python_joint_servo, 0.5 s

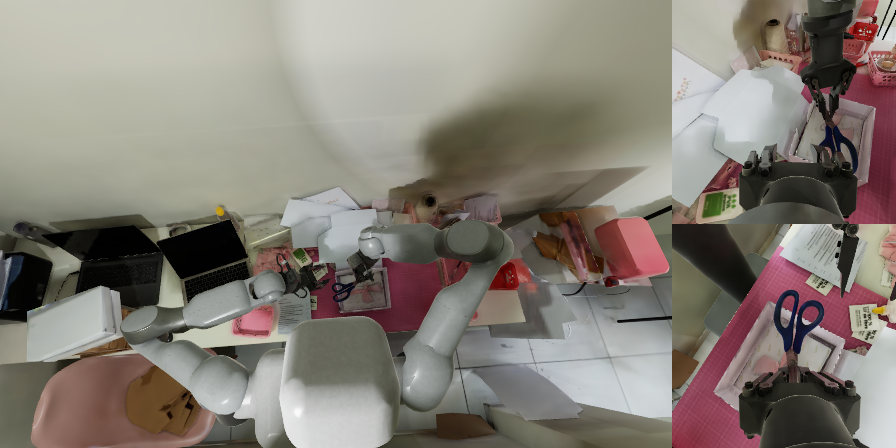R joints 57 59 -120 110 45 -10 -43, 329 -134 135, -20 12 -97, 83 54 -10, 15. L joints 3 -34 55 -127 -63 41 -7, 354 -9 193, 30 -62 -72, -91 -41 -3, 53. Camera 69 -42 1364, 38 -2 -92, -8 -100 -1
right.servo_j([0.999, 1.029, -2.102, 1.925, 0.781, -0.183, -0.755])
right.gripper.move(0.015)
left.servo_j([0.047, -0.586, 0.968, -2.214, -1.101, 0.724, -0.126])
left.gripper.move(0.053)

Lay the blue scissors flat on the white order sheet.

right.servo_j([0.974, 1.048, -2.041, 1.905, 0.917, -0.304, -0.716])
right.gripper.move(0.000)
left.servo_j([-0.134, -0.670, 1.164, -2.170, -1.160, 0.709, -0.108])
left.gripper.move(0.052)
